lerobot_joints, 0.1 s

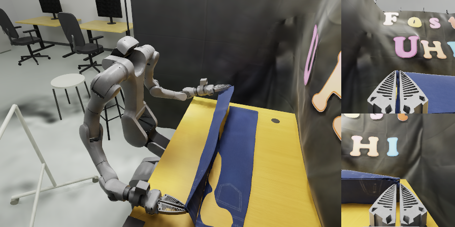R joints -118 -3 34 -93 24 27 37, 180 -473 95, 100 -1 7, -1 -100 0, 9. L joints 97 11 -38 -70 -34 -35 -53, 246 535 180, 94 -2 33, -2 -100 0, 9. Base. Camera 281 -937 894, -26 78 -56, 95 32 0
{"right_j1.pos": -117.5, "right_j2.pos": -2.9, "right_j3.pos": 33.8, "right_j4.pos": -92.5, "right_j5.pos": 24.2, "right_j6.pos": 26.6, "right_j7.pos": 37.4, "right_grip.pos": 7, "left_j1.pos": 96.8, "left_j2.pos": 11.4, "left_j3.pos": -38.2, "left_j4.pos": -70.0, "left_j5.pos": -34.5, "left_j6.pos": -34.9, "left_j7.pos": -52.7, "left_grip.pos": 7, "forward.pos": 0.0, "left.pos": 0.0, "turn_left.pos": 0.0}

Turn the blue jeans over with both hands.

{"right_j1.pos": -119.9, "right_j2.pos": -2.5, "right_j3.pos": 34.2, "right_j4.pos": -93.1, "right_j5.pos": 24.5, "right_j6.pos": 26.6, "right_j7.pos": 37.9, "right_grip.pos": 4, "left_j1.pos": 100.1, "left_j2.pos": 11.0, "left_j3.pos": -38.8, "left_j4.pos": -71.7, "left_j5.pos": -34.8, "left_j6.pos": -34.2, "left_j7.pos": -52.9, "left_grip.pos": 4, "forward.pos": -0.2, "left.pos": 0.0, "turn_left.pos": 0.0}
